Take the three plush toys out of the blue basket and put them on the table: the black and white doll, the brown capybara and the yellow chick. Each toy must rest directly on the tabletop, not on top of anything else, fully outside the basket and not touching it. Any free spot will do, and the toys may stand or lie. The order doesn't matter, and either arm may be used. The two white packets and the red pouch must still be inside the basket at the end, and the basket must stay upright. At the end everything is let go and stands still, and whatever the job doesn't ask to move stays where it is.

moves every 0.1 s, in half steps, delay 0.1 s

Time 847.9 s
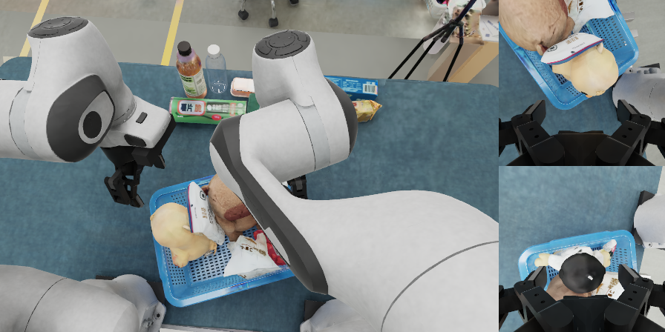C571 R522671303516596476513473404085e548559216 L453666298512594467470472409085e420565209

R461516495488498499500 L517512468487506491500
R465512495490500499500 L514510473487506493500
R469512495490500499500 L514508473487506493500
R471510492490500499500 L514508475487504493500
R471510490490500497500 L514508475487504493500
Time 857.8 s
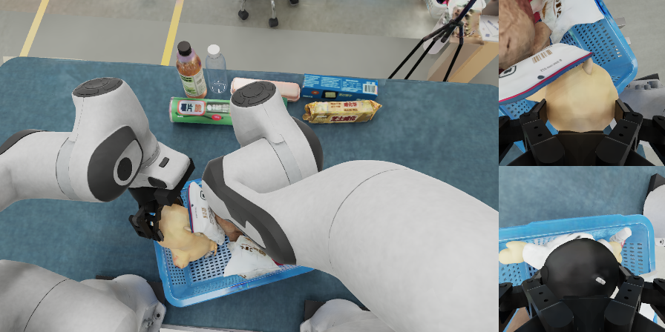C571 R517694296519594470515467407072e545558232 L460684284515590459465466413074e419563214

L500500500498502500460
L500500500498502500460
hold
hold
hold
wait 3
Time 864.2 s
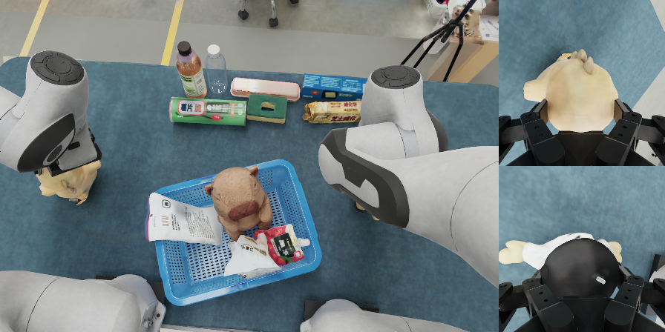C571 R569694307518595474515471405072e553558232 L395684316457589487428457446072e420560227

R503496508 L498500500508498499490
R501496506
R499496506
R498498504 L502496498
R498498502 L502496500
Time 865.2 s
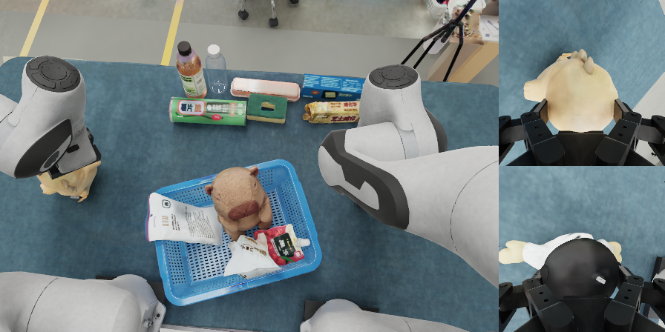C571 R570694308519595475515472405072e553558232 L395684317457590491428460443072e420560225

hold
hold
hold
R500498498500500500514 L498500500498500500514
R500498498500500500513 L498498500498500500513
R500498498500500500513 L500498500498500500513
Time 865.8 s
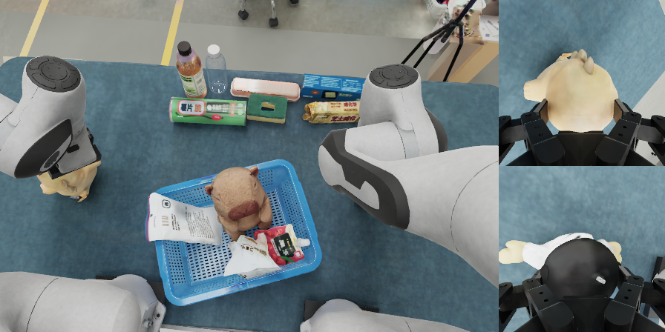C571 R570694308519595475515472405076e553558232 L395684317457590491428460443075e420560224

R500496498500500500506 L500498500498500500507
R496476504 L510476503
R491456509 L520454504
R499428512 L529420506
R505408514 L537394507499500494500
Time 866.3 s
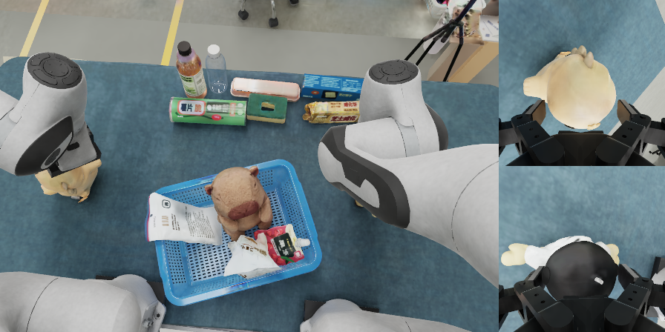C571 R570691309520595475515472405085e553558231 L395681317456589490429459443085e420561223

R535402505 L564390501503500488500
R560404495 L589394490504502482500
R563422489501500506500 L607428481502502482500
R561440487501498506500 L612458476501504484500
R553454487 L612482474499504486500
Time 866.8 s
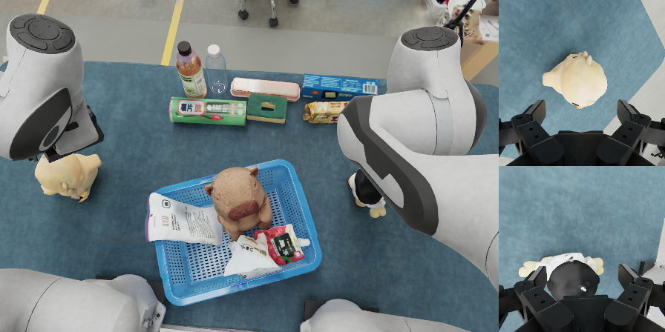C571 R578676311520595475513472405085e553558222 L406664318461592492427464441085e418565211

R535472489 L582496479499502490500
R521484490 L582502479499498490500
R511492491 L588504476499498490500e470506501
R505494492 L600504473499498488500e468506503
R505496494 L580502477499498490500
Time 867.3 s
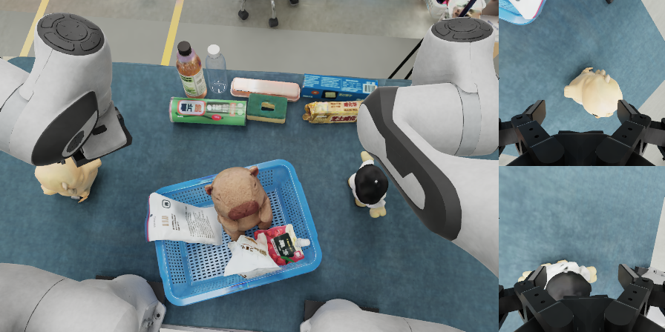C571 R583671310519595475514473405085e553558219 L422662315465594494424468443085e416566208

R504496496 L582500477499498490500
R500498496 L586500475499496490500
L600498473499496488500
R496500498 L580498477499498492500
R496502498 L582498477499498492500
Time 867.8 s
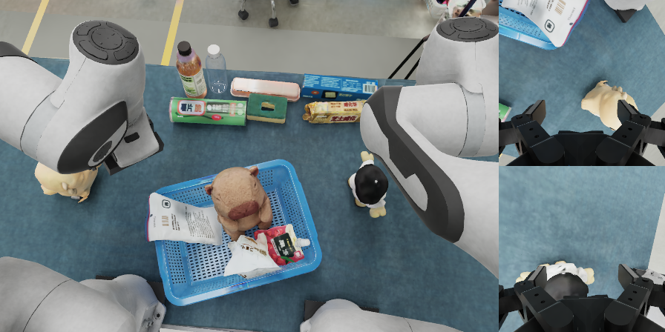C571 R584670309519595475515472405085e552558218 L436662313470595495423473443085e413567209

R498504498 L586498477499496490500
R498504498 L600498475499496488500
R498504498 L581498481499498490500
R498504498 L585502481499498490500
L591504480499498490500
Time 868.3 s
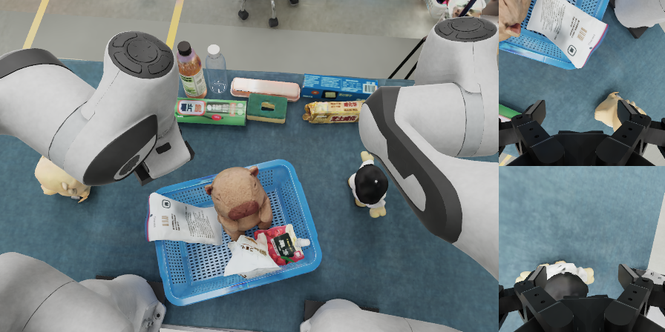C571 R584670309519595475515472405085e552558218 L450662309473596497422476442085e412566210

L603508479499496488500
L585508485499498490500
L587512485499498490500
L593514484499498490500
L607514479499496488500
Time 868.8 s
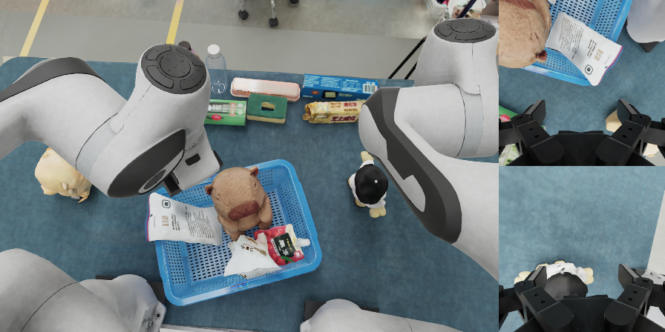C571 R583671309519595475515472405085e552558218 L463662305478597498421481442085e411566212

L587512485497496490500
L589514482497498490500
L595516480497498490500
L606518475499496488500
L586516479499496490500
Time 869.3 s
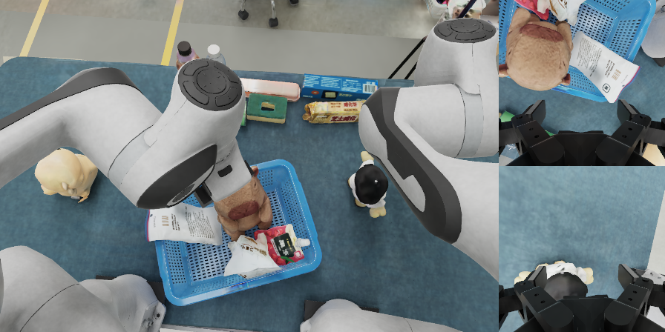C571 R583671309519595475515472405085e552558218 L477664302482598499420485442085e413564216

L588518476499496490500
L592520476497496490500
L604522471497496488500
L584520477497498492500
L588522474497498492500
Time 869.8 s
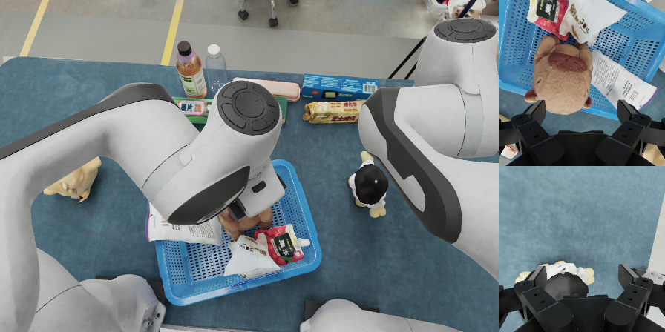C571 R583671309519595475515472405085e552558218 L490666297487599501419489442085e416562220

L586522475497496490500
L588522474497496490500
L582522475497496490500
L572520478497496492500
L563516481495496492500
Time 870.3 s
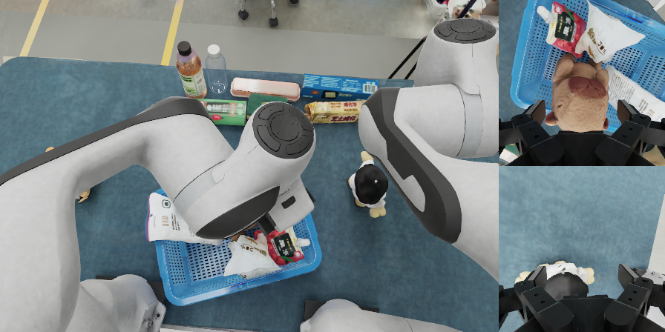C571 R583671309519595475515472405085e552558218 L502669294490599502419493442085e421560225

L555514483495496492500
L549512484496496494500
L545510486496496494500
L543510486496496494500
L541510486496496494500
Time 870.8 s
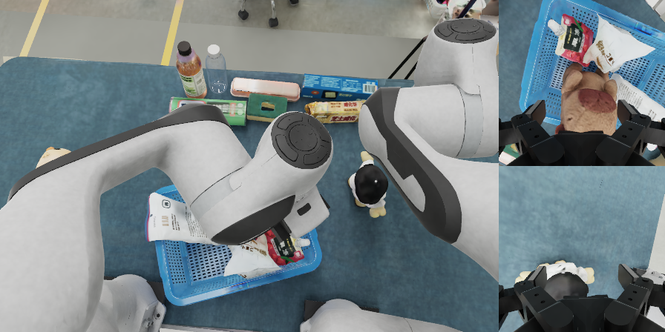C571 R583671309519595475515472405085e552558218 L508671292492600502418494442085e424559228

L541510486497496494500
L537510487497496494500
L531508487496496494500
L525506490496496496500
L521506492496496496500
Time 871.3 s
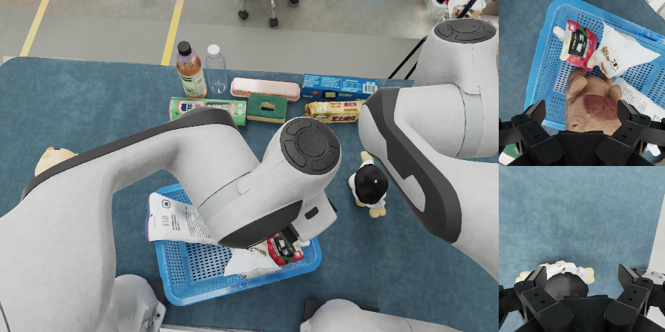C571 R583671309519595475515472405085e552558218 L511672291493600502418495442085e425559229

L521506492496496496500
L521506492496496496500
L517504492
L514504497
L506502499
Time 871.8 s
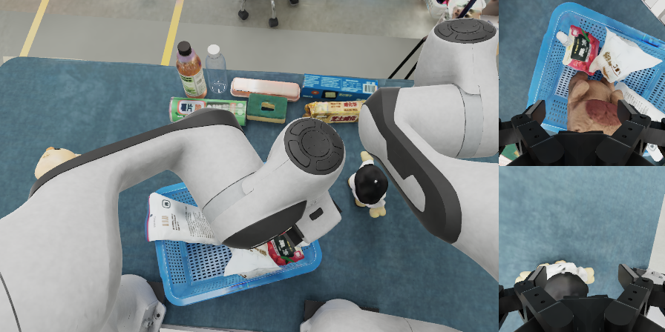C571 R583671309519595475515472405085e552558218 L513672290494600501419495441085e426558230

hold
hold
hold
hold
hold
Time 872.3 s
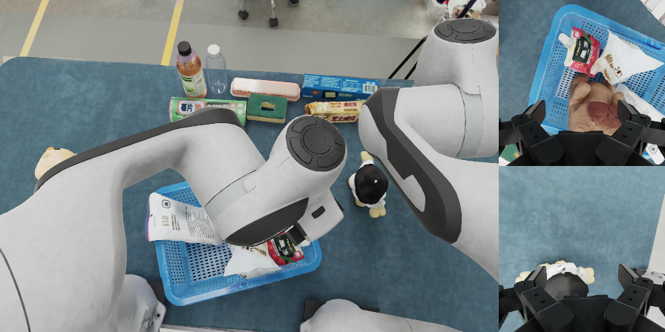C571 R583671309519595475515472405085e552558218 L514673290494600500420495441085e427558231

hold
L500518500503504508465
L500536500506508518465
L500536502506508518469
L502528504503506514478
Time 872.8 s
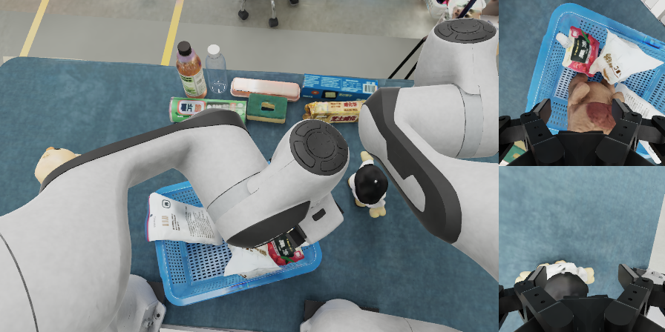C571 R583671309519595475515472405085e552558218 L513674289491600501419493442068e428558232

L503514508503504508486
L501504512504502506495
L499500512504502504500
L497500510504502504500
L497502508
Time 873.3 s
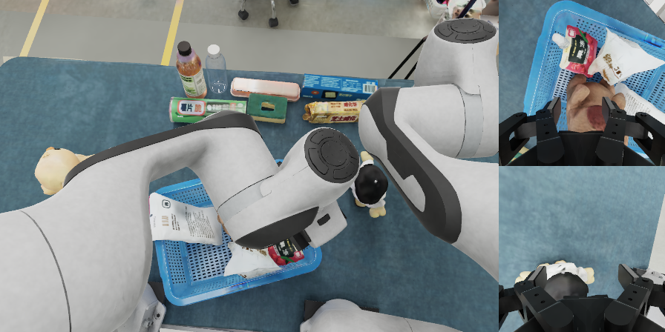C571 R583671309519595475515472405085e552558218 L514677289488599501418491444050e431558235

L497502506
L498502504
hold
hold
hold
